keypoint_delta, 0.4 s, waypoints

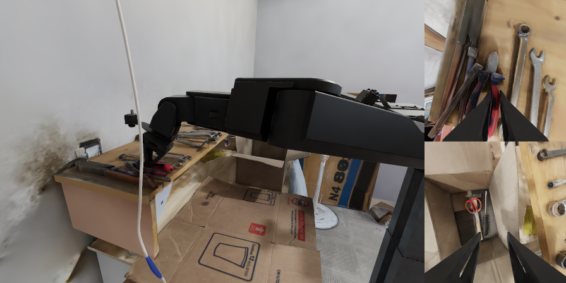R 253 249 1062, -41 88 -23, -79 -22 57, 47. L -172 233 521, -44 89 7, 16 0 99, 16. Camera 529, 0 32 95, 100 0 0

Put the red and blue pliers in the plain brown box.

R500500502505502498498501503 L504475507502502485507503515
